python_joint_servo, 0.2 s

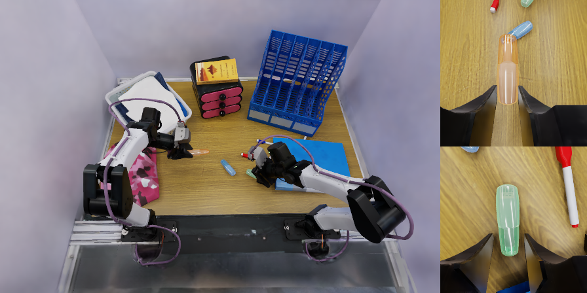R joints 33 73 28 -9 -15 -21, 209 -128 22, 32 52 -79, 85 -52 1, 38. L joints -6 86 58 -49 61 76, 268 149 134, 2 -88 -48, -100 -2 -1, 25. Camera -164 42 953, 48 -1 -87, -1 -100 0
right.servo_j([0.578, 1.281, 0.492, -0.163, -0.254, -0.361])
right.gripper.move(0.038)
left.servo_j([-0.096, 1.499, 1.021, -0.860, 1.064, 1.326])
left.gripper.move(0.025)

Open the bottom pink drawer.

right.servo_j([0.603, 1.202, 0.587, -0.198, -0.172, -0.229])
left.servo_j([-0.098, 1.506, 1.017, -0.863, 1.070, 1.328])
left.gripper.move(0.000)
